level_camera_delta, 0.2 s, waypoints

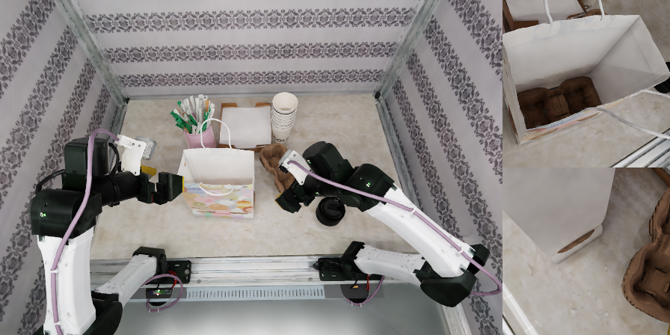R 94 689 337, -52 78 36, 59 2 81, 85. L -208 576 308, 53 64 55, 84 -34 -41, 93. Camera 948, -1 87 50, 100 1 0

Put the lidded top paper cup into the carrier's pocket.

R530522501506514505501 L500500500500500500500
